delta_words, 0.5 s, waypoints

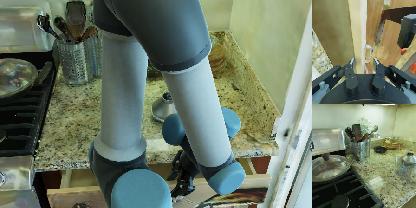R 51 799 666, -44 90 4, 11 10 -99, 48. Camera 763, 0 60 80, 100 0 0

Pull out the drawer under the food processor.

R right 1 up 7 near 35 tipnear 18 tipright 5 open 1
